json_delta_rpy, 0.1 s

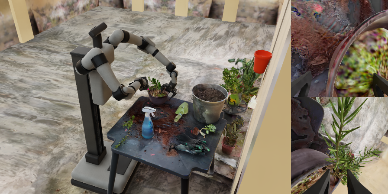R 220 262 152, -4 72 -69, -36 64 68, 23. L 382 279 80, -38 -31 -87, -92 11 36, 81. Camera 807 -1468 1299, -26 78 -56, 95 32 0

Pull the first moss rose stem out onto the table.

{"right": {"position": {"x": -1.5, "y": 3.8, "z": -4.8}, "rotation": {"roll": 0.1, "pitch": 0.2, "yaw": -0.1}}, "left": {"position": {"x": -0.4, "y": 0.0, "z": 0.2}, "grip": 0.89}}
